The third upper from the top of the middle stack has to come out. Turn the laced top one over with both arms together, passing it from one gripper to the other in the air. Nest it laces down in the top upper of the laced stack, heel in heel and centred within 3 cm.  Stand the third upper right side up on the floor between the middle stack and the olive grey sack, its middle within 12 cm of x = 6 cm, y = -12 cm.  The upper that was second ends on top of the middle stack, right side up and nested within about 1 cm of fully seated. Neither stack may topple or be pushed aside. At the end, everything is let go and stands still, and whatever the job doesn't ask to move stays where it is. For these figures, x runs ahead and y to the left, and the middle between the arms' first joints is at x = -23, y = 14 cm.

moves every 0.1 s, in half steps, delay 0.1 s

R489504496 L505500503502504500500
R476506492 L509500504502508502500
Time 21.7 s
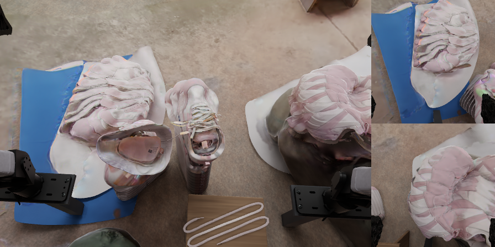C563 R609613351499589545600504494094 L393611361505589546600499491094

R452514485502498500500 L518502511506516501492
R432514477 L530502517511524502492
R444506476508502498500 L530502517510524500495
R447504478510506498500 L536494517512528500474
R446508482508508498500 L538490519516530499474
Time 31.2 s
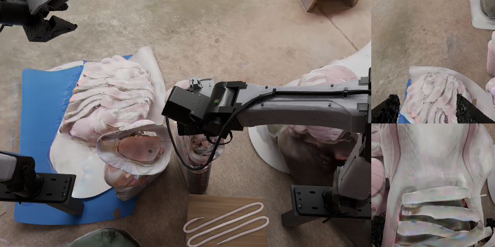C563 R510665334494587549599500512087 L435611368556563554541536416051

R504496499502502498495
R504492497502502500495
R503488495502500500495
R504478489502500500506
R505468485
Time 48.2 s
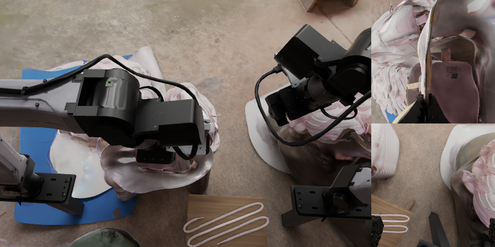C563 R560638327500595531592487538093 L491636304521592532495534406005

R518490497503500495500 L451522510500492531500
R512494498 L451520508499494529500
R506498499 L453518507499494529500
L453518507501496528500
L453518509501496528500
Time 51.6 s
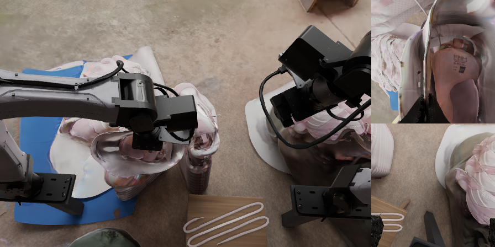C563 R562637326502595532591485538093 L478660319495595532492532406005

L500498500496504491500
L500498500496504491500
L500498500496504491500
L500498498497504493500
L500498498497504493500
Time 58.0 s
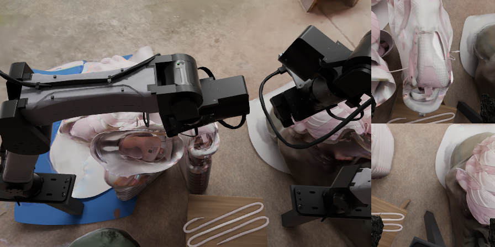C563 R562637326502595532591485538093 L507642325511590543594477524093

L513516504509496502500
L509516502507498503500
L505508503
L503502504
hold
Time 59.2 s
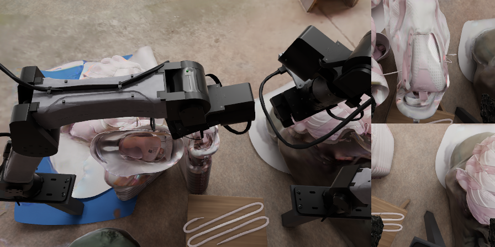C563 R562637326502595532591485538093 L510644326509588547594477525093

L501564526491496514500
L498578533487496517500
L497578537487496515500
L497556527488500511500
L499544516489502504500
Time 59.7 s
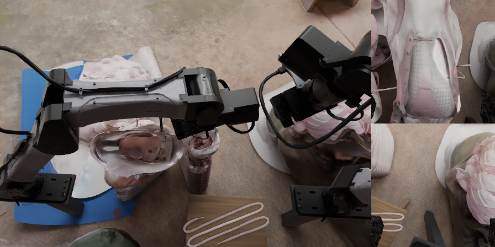C563 R562637326502595532591485538093 L510658332500590544595486529093

L500540510489504504500
L496546509489504504500
L489546508489504508500
L485546507492504510500
L489540504491504508500
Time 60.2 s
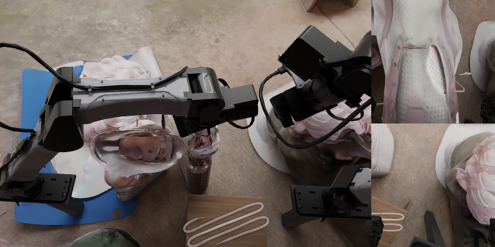C563 R562637326502595532591485538093 L512661334501590543595485529093

L487540505491504508500
L485540507491502508500
L485540505491502508500
L485540505491502508500
L484540503491502508500
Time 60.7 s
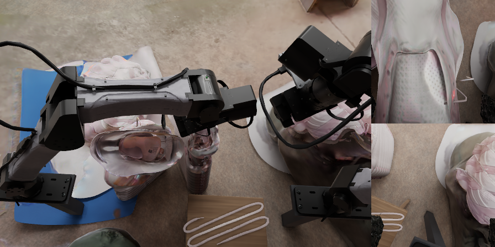C563 R562637326502595532591485538093 L512664336501590543595485529093

L484534501491504508500
L484530501491504508500
L485526499491502508500
L485524499491502508500
L485522499491502506500
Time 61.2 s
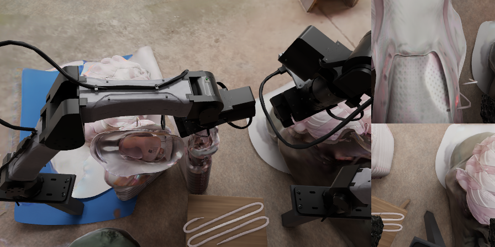C563 R562637326502595532591485538093 L512666336501590543595485529093

L485522499491502506500
L487518498493502505500
L491510498495502505500
L495504497
L497504496
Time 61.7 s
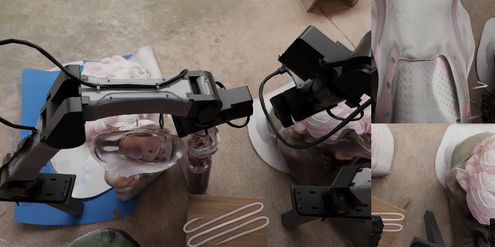C563 R562637326502595532591485538093 L511669336499592540595488528093

L496502499
L496502499
L496500499
L496500499
L496500499
L496500499
L496500499
L496500499
L496500499
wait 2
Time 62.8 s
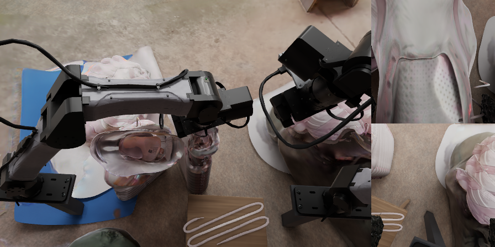C563 R562637326502595532591485538093 L510669336499592540595489528093

hold
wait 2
L500500500502500500495
L500498500502500500495
L500498500502500500491
L502496502502500498491
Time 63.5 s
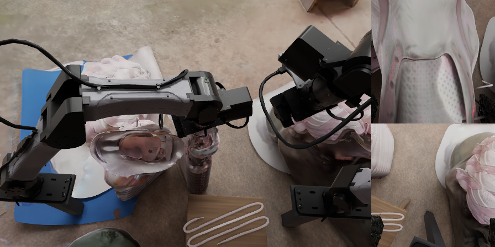C563 R562637326502595532591485538093 L510669336498592539595490528087

L502496502502500498491
L500496500500500500491
L500492500500500500495
L500486498500500500495
L503474495502500500495
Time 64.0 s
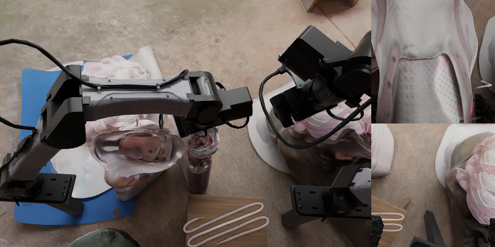C563 R562637326502595532591485538093 L510669336499592540595489528082

L504462491502498498506
L508436488
L513420483502498491500
L517404480505500485500
L510400480507500482500
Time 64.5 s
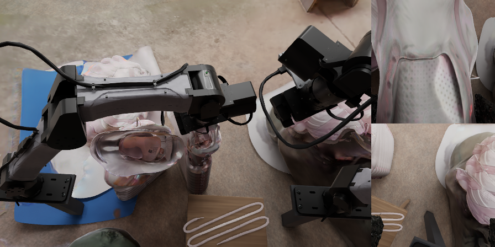C563 R562637326502595532591485538093 L511661334500592540595488528082

L507404484507498482500
L502384502510498476500
L495366515511496471500
L492368520511496471500
L481364536511498471500
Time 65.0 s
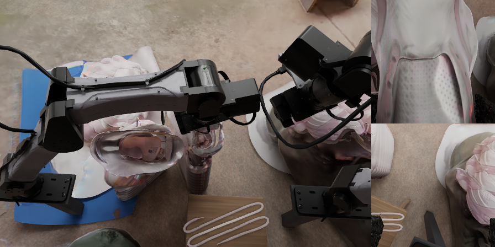C563 R562637326502595532591485538093 L511652332503591541595485527082

L470370553511498473500
L459382563510498478500
R492502502 L449398571509500484500
R484502501 L447414572508502490500
R478504502 L446424570507504493500
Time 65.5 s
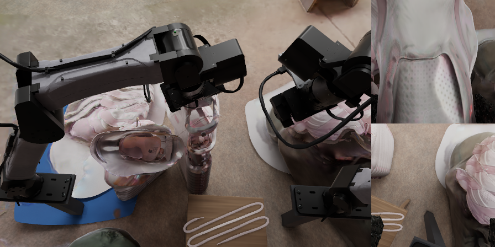C563 R562637326503595531591484539093 L504639343508590544593477530082

R480502502 L461432552507506493500
R466502505 L456430547507506493500
R449502508505504503500 L450428546504508491500
R433504511505504505500 L441424554504506491500
R442496517507506507500 L452426544504506489500
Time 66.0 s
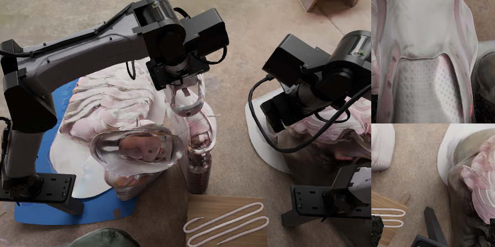C563 R556642324507596527589482542093 L495635355504589545594481530082

R433488523512508510500 L451428542506506489500
R419488524512508512500 L448434539504508489500
R403494523512508510500 L439432544504508489500
R423494523512508510500 L452434538506506487500
R423492523512508510500 L451434540508506486500
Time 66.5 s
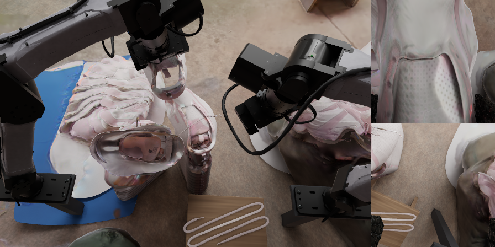C563 R542645325506596527589483542093 L482631366501590544594484531082

R419490524512508510500 L450436536508508488500
R403494525512506510500 L443436544508508488500
R425496521512506508500 L454436537508506486500
R425498521512508508500 L458436535509508486500
R418494520512508508500 L465438529509510486500
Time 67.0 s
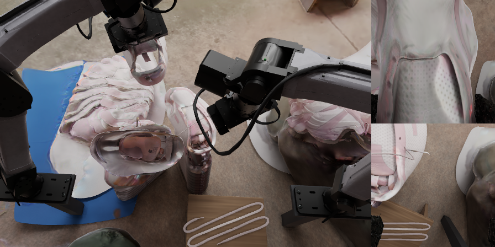C563 R529648327506596527590483541093 L471629374498590544594487531082

R407496522512506508500 L465438529509510486500
R426498518509506506500 L470438526511506486500
R438496518509506504500 L480440520511506484500
R446492517509506506500 L492442512511508484500
R448492514511504504500 L496442509511508484500
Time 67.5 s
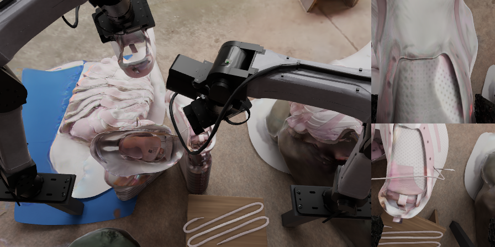C563 R515651329504596528590485540093 L465628378497591542595489530082

R457494510509504502500 L496440509513506483500
R463494511509504502500 L495440507513504481500
R472492512509504502500 L497440507513504481500
R476492511508504500500 L499440504513504481500
R476490511508504500500 L503440504513504481500
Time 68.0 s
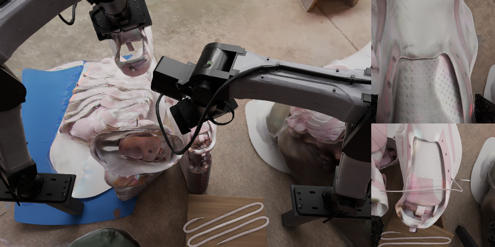C563 R510652329503596529590485540093 L463628379497591542595490529082

R476492511508504500500 L505440503513504481500
R479494508506504499500 L505442503513504481500
R485492507506504499500 L505442503515502481500
R491490506506504499500 L505444503513502483500
R497490505506504497500 L507456507511502486500
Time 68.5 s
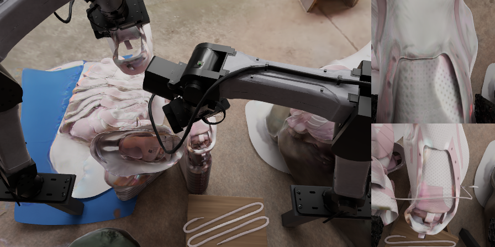C563 R506653330502596529591486540093 L462623378501590544595485528082

R499490504506504497500 L510476510508502490500
R499490504506504497500 L510496510
R499490504506504497500 L507504507
R499492504506502499500 L505504503
R501496504 L502506502
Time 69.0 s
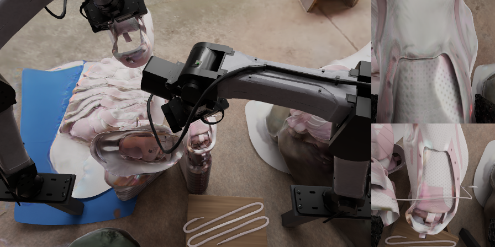C563 R505651330503595530591485539093 L463619379506588548594480526082

R503498504 L500508500
L500508498
L500508498
L500508498
L500508498
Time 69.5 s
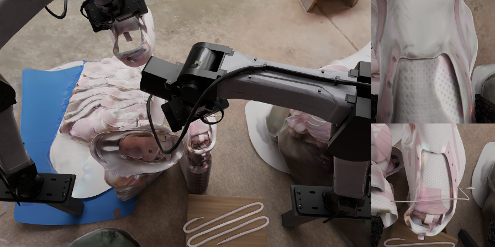C563 R506651330504595532591484538093 L464619380506588548594479526082

L500506498
L500506498
hold
hold
hold
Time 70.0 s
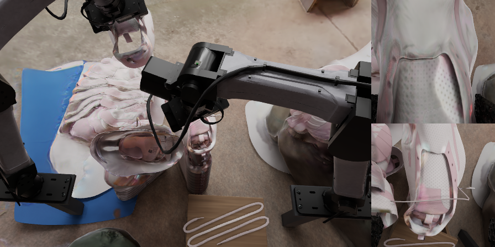C563 R506651330504595532591484538093 L463620379505588547594480527082

hold
R501510504
R502518508498500502500
R503544518495498505500
R503566528494498509500
R501576536491496514500
R489566537492496520500
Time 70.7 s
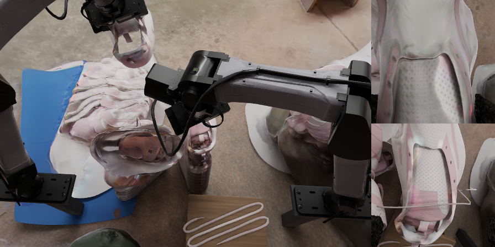C563 R509662333508595529591481537093 L463620379505588547594480527082

R477540529494494524500
R471532520496492521500
R472530516496492519500
R480532514495494515500
R484526511496494513500
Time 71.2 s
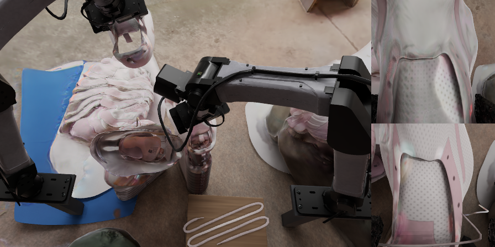C563 R509670337502596527592487538093 L463620379505588547594480527082

R485524509496494511500
R487526507496494509500
R489528506495496507500
R491530506495496505500
R491532506495496505500
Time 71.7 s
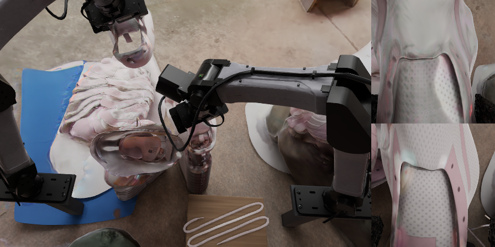C563 R508672339499596528592489539093 L463620379505588547594480527082

R493536505494496503500
R495538505493496503500
R494532503493496503500
R494526501494496503500
R494522499494496503500
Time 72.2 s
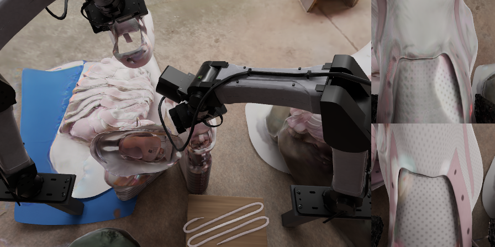C563 R507674340499596528592489539093 L463620379505588547594480527082

R496520499494496503500
R496522499494496503500
R495522497494496503500
R498518498494498503500
R496510501
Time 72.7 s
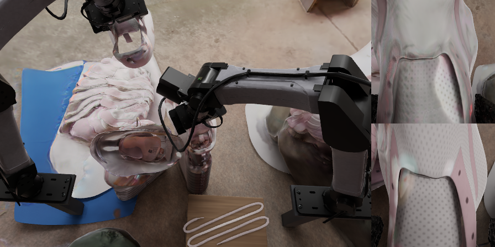C563 R507677339498596527591491540093 L463620379505588547594480527082

R496504501
hold
hold
hold
hold
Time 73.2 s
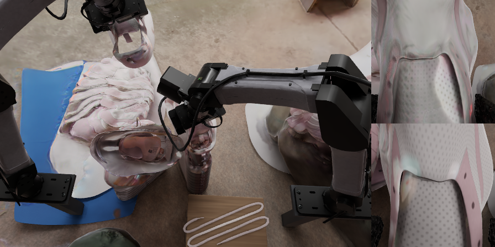C563 R506677339497597526591492540093 L463620379505588547594480527082

hold
R502500500500500498495
R502498500500500498495
R502498500500500498491
R502496500500500500491
R500494500500500500491
R500494500500500500491
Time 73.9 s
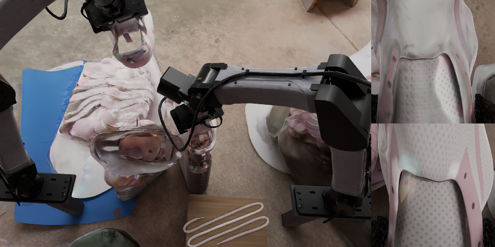C563 R507678340497597525591492540080 L463620379505588547594480527082

R498490498500500500491
R498488498500500502495
R499476496500500502495
R499466494500500502495
R502446491500500502506
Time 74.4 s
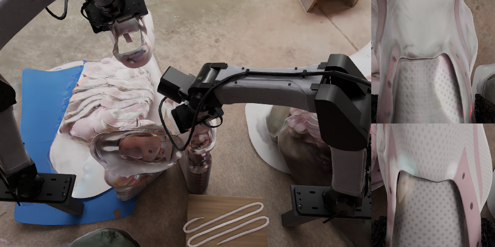C563 R507678340497597525591492540079 L463620379505588547594480527082

R504424489
R504396487
R503372485
R503348485503500507500
R509334484503500507500
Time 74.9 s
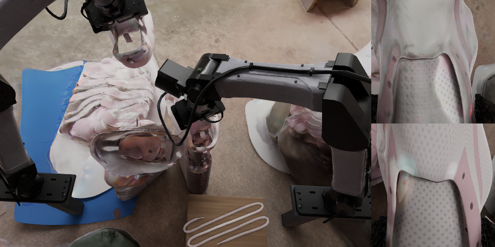C563 R507667339499597524591491541079 L463620379505588547594480527082

R531344490
R551362492498502502500
R582396500494502501500
R596418512490502502500
R582438511493502503500
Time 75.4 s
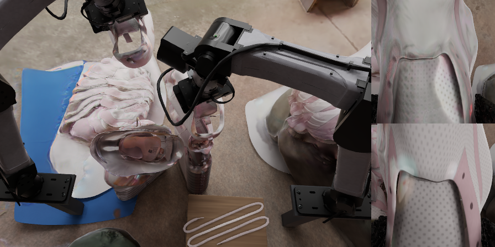C563 R513648341497597523592494539079 L463620379505588547594480527082

R581466507493498503500
R580494501491496504500
R573506500491496504500
R562512514496498509500
R547520519499496515500
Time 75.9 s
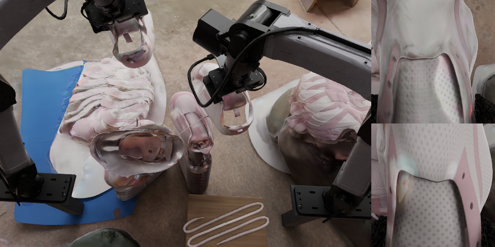C563 R530650343502599514593493537079 L463620379505588547594480527082

R534520516501496514500
R523530514503496514500
R511538516505496515500
R509546515507496515500
R507550517507498515500
